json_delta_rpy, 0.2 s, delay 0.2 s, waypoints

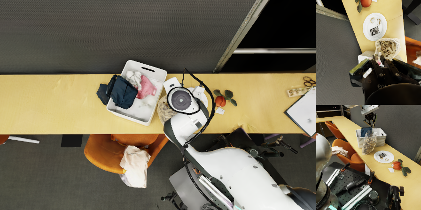R 685 69 320, 31 -23 -92, -59 72 -38, 27. Camera 455 310 1182, 26 -15 -95, -51 -86 -1

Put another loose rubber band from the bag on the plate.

{"arm": {"position": {"x": -0.1, "y": -41.2, "z": -1.1}, "rotation": {"roll": 0.1, "pitch": 0.1, "yaw": -0.5}, "grip": 0.00}}
